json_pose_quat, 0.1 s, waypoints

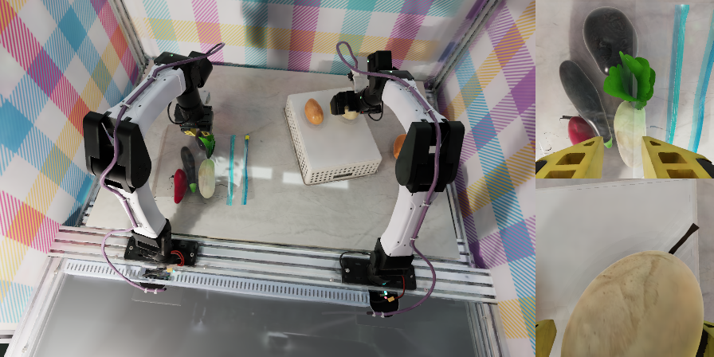R 485 -209 120, 41 23 -88, 28 -95 -12, 89. L 321 238 147, 3 0 -100, 7 -100 0, 25. Camera -185 3 860, 47 3 -88, 10 -100 2
{"right": {"position": [0.485, -0.209, 0.120], "rotation": [0.093, -0.962, -0.123, -0.226], "gripper": 0.089}, "left": {"position": [0.321, 0.238, 0.147], "rotation": [0.001, 0.999, 0.036, 0.016], "gripper": 0.025}}

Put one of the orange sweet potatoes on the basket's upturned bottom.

{"right": {"position": [0.457, -0.238, 0.176], "rotation": [0.091, -0.961, -0.120, -0.233]}, "left": {"position": [0.321, 0.237, 0.147], "rotation": [0.001, 0.999, 0.034, 0.018], "gripper": 0.024}}
